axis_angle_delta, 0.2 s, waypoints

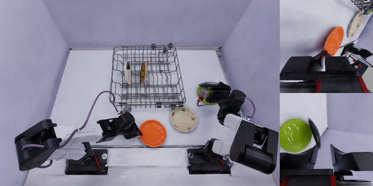R 345 -402 131, 94 8 -33, 34 -5 94, 46. L 111 40 36, 31 -56 -77, 14 -77 62, 5. Camera -117 47 858, 50 -1 -86, -1 -100 1

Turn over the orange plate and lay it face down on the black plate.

right position: -2.1 0.4 -3.6; rotation: 0.13 0.99 0.00 12.9; gripper: 4.6
left position: 1.7 0.4 5.7; rotation: -0.62 -0.78 0.08 12.9; gripper: 0.0
